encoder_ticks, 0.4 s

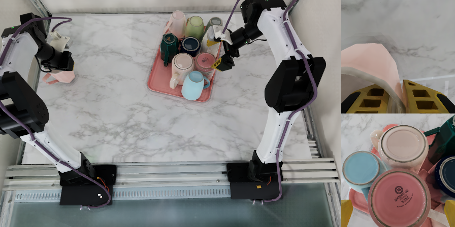R joints 6 125 116 -82 -45 -92, 408 -152 155, -8 70 -71, 100 9 -2, 92. L joints 16 113 92 -59 4 23, 404 399 91, 19 -4 -98, -14 -99 2, 8. Camera -34 7 810, 32 -1 -95, -2 -100 0
2114,3472,3364,1112,1541,1003,92,2229,3331,3091,1380,2098,2308,8

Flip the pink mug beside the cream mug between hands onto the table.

2128,3465,3374,1117,1604,1028,93,2228,3334,3096,1376,2097,2308,38
